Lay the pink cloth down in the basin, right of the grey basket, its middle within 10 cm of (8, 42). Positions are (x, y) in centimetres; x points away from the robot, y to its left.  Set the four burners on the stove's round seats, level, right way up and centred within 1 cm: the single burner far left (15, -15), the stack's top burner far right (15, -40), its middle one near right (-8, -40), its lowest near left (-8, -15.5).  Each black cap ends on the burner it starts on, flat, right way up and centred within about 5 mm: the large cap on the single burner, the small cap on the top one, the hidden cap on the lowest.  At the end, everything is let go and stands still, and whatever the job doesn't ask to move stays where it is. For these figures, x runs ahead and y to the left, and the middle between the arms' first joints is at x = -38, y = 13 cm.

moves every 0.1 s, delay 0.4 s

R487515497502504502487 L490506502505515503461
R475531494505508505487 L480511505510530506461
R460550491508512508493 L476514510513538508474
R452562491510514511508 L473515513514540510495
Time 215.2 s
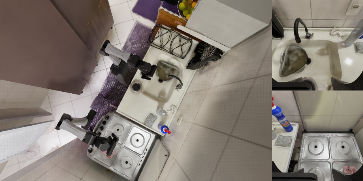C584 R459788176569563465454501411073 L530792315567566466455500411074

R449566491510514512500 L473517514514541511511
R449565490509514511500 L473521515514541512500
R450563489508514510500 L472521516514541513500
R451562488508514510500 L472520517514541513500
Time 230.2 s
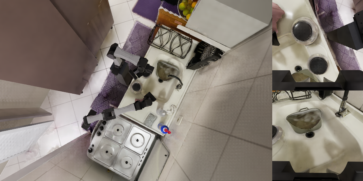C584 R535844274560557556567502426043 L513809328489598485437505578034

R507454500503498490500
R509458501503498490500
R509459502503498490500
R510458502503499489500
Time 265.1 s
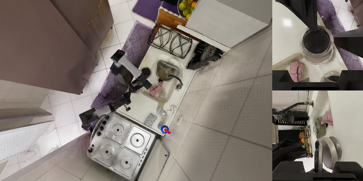C584 R485826285579530554475595483020 L510820304483598488444501583037

hold
hold
R511499482500504500490
R522498464500508500490
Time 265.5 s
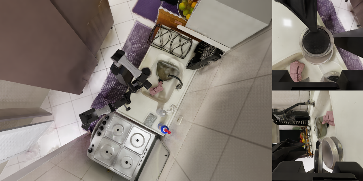C584 R486825285579529554476596483020 L510820304483598488444501583037

R532496444500512500490
R538495432500515500490
R536495429500515500490
R532497430500514501490
R525501429500513502490
R521505428500513502490
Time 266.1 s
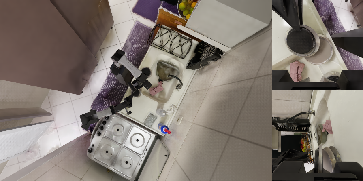C584 R493824273584528546475596486018 L510820304483598488444501583037

R517509426501514503490
R514512425501514503490
R510514425501514503490
R508518424501513503490
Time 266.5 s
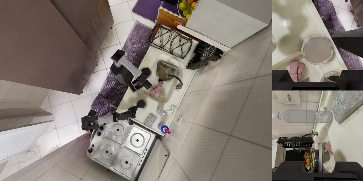C584 R503820251592525531477597491018 L510820304483598488444501583037

R503522424501513504490
R499525424501513504490
R494524424501513503490
R492524425501513502490
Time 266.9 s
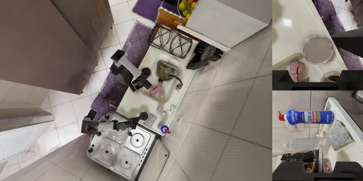C584 R509819224596523513477597496018 L510820304483598488444501583037

R488524425501513502490
R484525426501513502490
R479526428501513501490
R476527428501513501490
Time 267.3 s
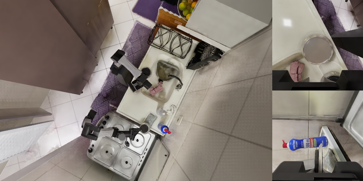C584 R508822193597524493476597501018 L510820304483598488444501583037

R472529430501513501490
R469530432501513501490
R465530434501512501490
R462531436501512501490
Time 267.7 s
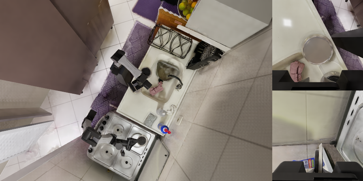C584 R502826167594523475477597505018 L510820304483598488444501583037

R458533439501512501490
R455534441502513501490
R455536447502512501490
R455537450502512501490
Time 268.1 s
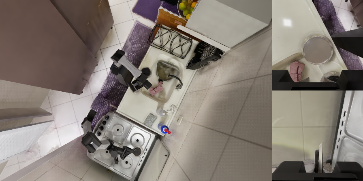C584 R491832143588523459478597508018 L510820304483598488444501583037

R462539461502509501490
R469540471502507501490
R482540486503503501490
R490538496503500501490
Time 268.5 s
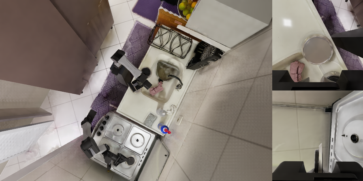C584 R476839121580523444480597512018 L510820304483598488444501583037

R498532503503498501490
R499527505503498501490
R500521506503498501490
R500517505503499501490
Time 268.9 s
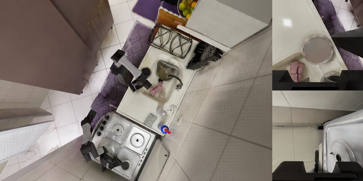C584 R465848110573523436481597514018 L510820304483598488444501583037

R500517506503499501490
R499517506504499501490
R498518505504499501490
R498519505504499502490
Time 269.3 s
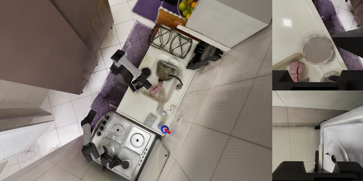C584 R465851110574523437481597514018 L510820304483598488444501583037

R499518506504499502490
R499512505503499501490
R499505503
R500502501
